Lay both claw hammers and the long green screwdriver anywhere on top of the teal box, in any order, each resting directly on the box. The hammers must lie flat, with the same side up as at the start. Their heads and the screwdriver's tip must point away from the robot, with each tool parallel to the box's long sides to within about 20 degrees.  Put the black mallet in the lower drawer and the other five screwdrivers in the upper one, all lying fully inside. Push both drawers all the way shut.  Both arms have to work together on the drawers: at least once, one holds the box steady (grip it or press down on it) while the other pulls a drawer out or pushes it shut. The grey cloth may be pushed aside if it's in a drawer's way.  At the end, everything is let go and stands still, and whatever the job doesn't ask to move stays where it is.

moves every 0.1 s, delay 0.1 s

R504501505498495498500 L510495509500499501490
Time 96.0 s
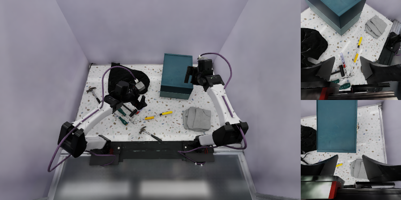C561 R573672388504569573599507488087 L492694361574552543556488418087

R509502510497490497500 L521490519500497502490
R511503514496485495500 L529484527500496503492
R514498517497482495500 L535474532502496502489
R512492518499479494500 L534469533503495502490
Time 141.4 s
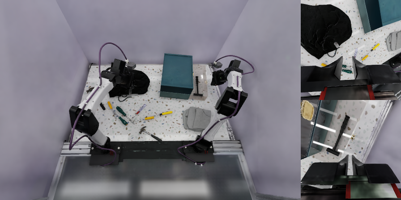C561 R622709407478582553594504534012 L475687384539578549587486453031

R502506517512487501500 L540485520511505498500
R501514517512488501500 L548482523512506498500
R500515515510490501500 L541485519510505498500
R501519513508493501500 L540485518510505498500
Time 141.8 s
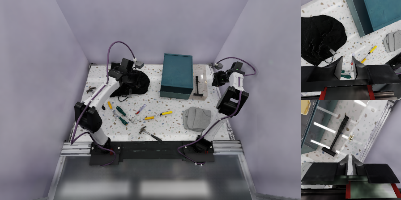C561 R623713408473580554591503540012 L487687387543575550584488446031

R500518514508494500500 L540484519511504498500
R500520515509494500500 L548482521513506497500
R500516515508495501500 L542483518511505497500
R500508515508495501500 L542485517511505498495
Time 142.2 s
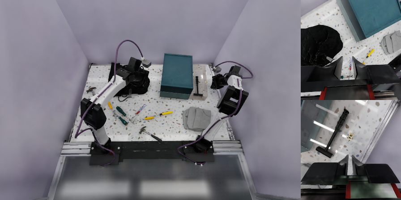C561 R624721408473580554591503542012 L497686390546572551580491441031

R500498515508495501500 L542483519512505498495
R499492514509495500500 L549481520513506498500
R498492513508495501500 L542483516512506498500
R498493512507496501500 L542485515511506498500
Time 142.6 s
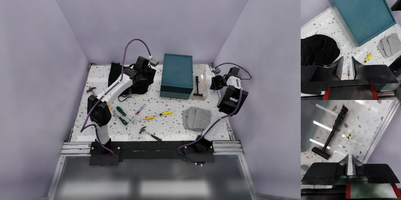C561 R624722409473579555591502542012 L509685394550569553577493436026

R497494510506496501500 L541486516511505499500
R498495508505497501500 L546484519512505498500
R499497505503498500500 L551488517510505499500
R500498503 L551492515508503499500
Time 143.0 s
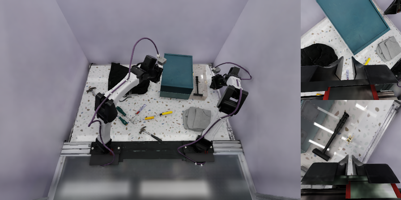C561 R623721411470576558589501545012 L520684398553566554574496433026

L538492512507502500500
L531499508504500501500
L527503506
L526505507
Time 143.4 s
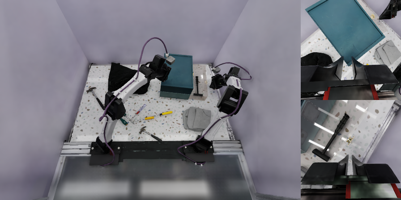C561 R623721411470575558589501546012 L530684402555563555572498430026

R501498501 L524512504
L516516499
L511512500
L508508501503499498500
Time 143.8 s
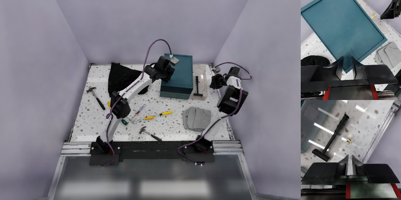C561 R623721412470575559589500546012 L536689403554564555572500430026

L507510501503499498500
R500501498 L507509501503499498500
R500501498 L507502501504499497500
R500501498 L506506499503499498500
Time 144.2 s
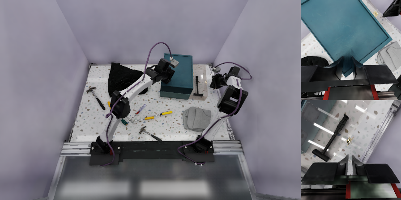C561 R624720412470575559589500546012 L537694404554563556572500430026

L504510497
R490504500500496501500 L503511496
R481506502502491502500 L502511496
R471508503503485503500 L502511495
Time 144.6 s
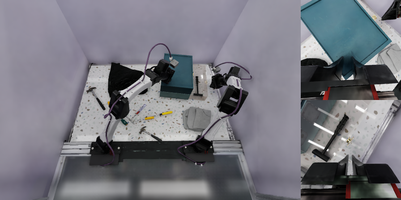C561 R624720412470575559589499546012 L538694405556560558572500430026

R463509504504481505500 L501511494498499503500
R453508504503475507500 L500511494498499503500
R448506504503472509500 L500511494498499503500
R448501505504470510500 L500511494498499503500
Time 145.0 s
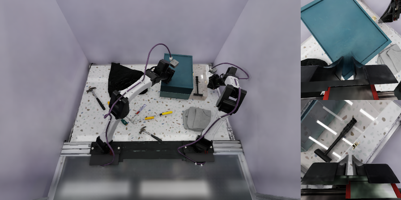C561 R617723413460573555581500558012 L538694405556560558572500431026

R447497504506470512500 L500511494497500503500
R444496502506470514500 L500510494497500502500
R443496500507470515500 L500511494497501502500
R442496499508471516500 L500510494497501502500
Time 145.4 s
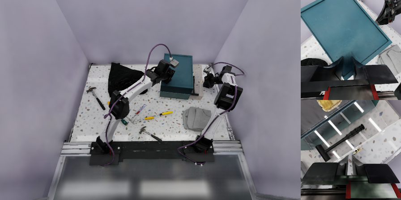C561 R604723416440567544561503579012 L538694405555559559573500432026

R444495499509472517500 L499510495497501503500
R455494498508479515500 L499510495497501503500
R459493498507483514500 L499510495497501503500
R464493498507486513500 L499510495497501503500
